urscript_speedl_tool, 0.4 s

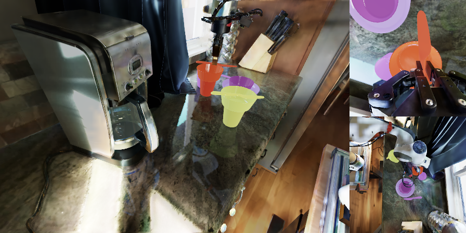R 178 250 720, 0 100 0, -30 0 -95, 15. Camera 420, 1 61 79, 100 -2 0

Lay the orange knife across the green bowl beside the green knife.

speedl(in_tool([0.052, 0.095, -0.016, 0.00, 0.00, -0.06]), a=5)
rq_move(254)
